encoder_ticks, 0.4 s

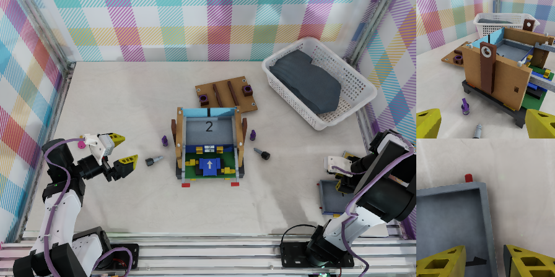R joints -37 98 54 -55 -15 -116, 217 -414 29, 4 29 -96, 98 -19 -2, 30. L joints 18 55 23 0 68 30, 260 226 190, 59 -78 -20, -80 -60 0, 69. Camera -159 -6 967, 50 1 -87, -1 -100 -1
1631,3161,2662,1427,1874,723,30,2253,2670,2306,2047,2825,2395,69

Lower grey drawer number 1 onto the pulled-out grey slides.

1642,3170,2642,1474,1867,741,30,2253,2670,2306,2047,2825,2395,69
